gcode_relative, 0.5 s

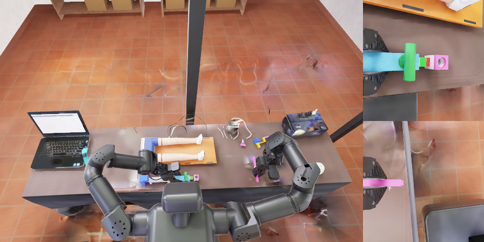R 278 -496 102, -16 1 -99, 8 100 -1, 12. L 294 -3 23, 0 -50 -86, -100 -1 1, 30. Camera -82 -1 1339, 53 -2 -84, -4 -100 0

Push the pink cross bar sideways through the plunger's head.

T1 G91 G1 X1.8 Y1.3 Z-0.3 A-0.6 B0.0 C0.5 S0.5
T2 G91 G1 X0.0 Y0.0 Z0.0 A0.0 B0.0 C0.0 S18.7
